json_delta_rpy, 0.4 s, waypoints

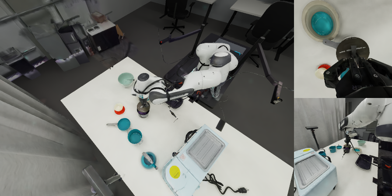R 654 -176 139, 3 -1 -100, 21 98 0, 12. Camera 970 154 990, -39 -36 -85, -67 74 -1

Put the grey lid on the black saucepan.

{"arm": {"position": {"x": 6.9, "y": 3.2, "z": -0.9}, "rotation": {"roll": 0.4, "pitch": 1.6, "yaw": -0.1}, "grip": 0.00}}
